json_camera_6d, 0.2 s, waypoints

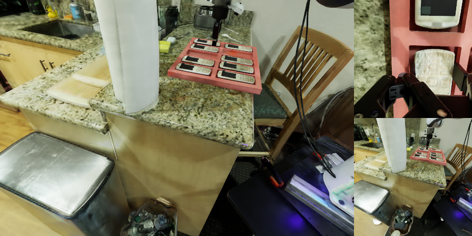R 198 -394 915, -5 75 66, -28 62 -73, 54. Camera 335, 6 -75 -66
{"arm": {"position": [0.198, -0.394, 0.915], "rotation": [0.958, 0.223, -0.182, -0.283, 0.622, -0.730], "gripper": 0.054}}

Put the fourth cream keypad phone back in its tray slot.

{"arm": {"position": [0.197, -0.392, 0.918], "rotation": [0.955, 0.234, -0.181, -0.291, 0.629, -0.721], "gripper": 0.019}}
